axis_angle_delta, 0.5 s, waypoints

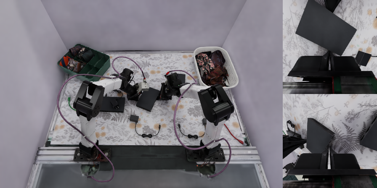R 350 -70 16, 38 49 -78, 4 -86 -52, 0. L 339 64 18, -2 -63 -78, -99 -8 9, 0. Camera -188 19 950, 52 2 -85, 0 -100 -2

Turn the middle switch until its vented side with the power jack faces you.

right position: 3.4 0.8 -0.4; rotation: -0.39 0.78 0.48 3.1
left position: -3.1 -1.4 0.0; rotation: -0.17 -0.97 0.14 1.8
